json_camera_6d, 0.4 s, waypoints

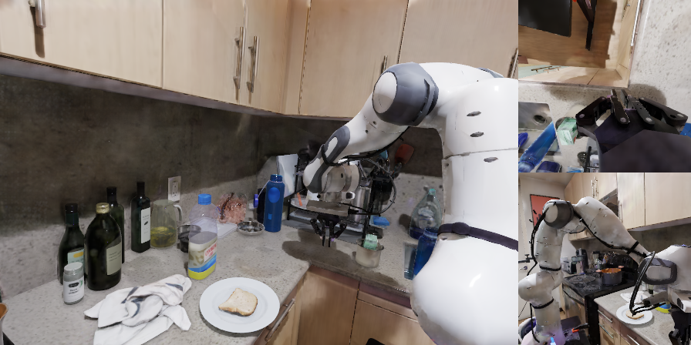R 253 264 940, -2 99 16, -89 -9 44, 18. Camera 502, 8 -98 -17
{"arm": {"position": [0.253, 0.264, 0.940], "rotation": [-0.450, 0.134, -0.883, -0.893, -0.085, 0.442], "gripper": 0.018}}

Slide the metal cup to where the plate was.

{"arm": {"position": [0.404, 0.227, 1.024], "rotation": [-0.416, 0.117, -0.902, -0.909, -0.056, 0.412], "gripper": 0.018}}
